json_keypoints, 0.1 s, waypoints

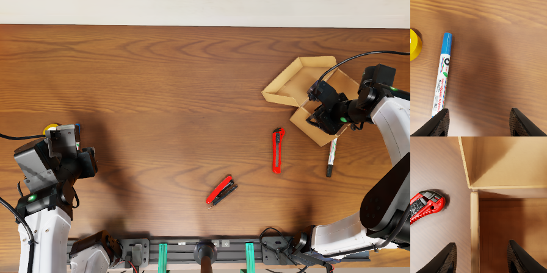R 363 -318 96, 29 28 -91, 72 -70 2, 37. L 257 328 104, 63 8 -77, 11 -99 -1, 45. Camera 64 27 788, 33 -4 -94, -2 -100 3
{"right": {"points": [328.4, -351.3, 206.1, 343.2, -297.9, 95.9, 383.8, -337.5, 96.8]}, "left": {"points": [181.1, 318.8, 196.4, 260.8, 295.4, 103.9, 253.5, 360.4, 104.2]}}

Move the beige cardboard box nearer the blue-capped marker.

{"right": {"points": [323.6, -350.1, 198.1, 349.3, -308.4, 88.1, 363.5, -322.5, 87.9]}, "left": {"points": [218.2, 345.0, 213.0, 283.7, 320.4, 110.3, 278.3, 384.0, 111.6]}}
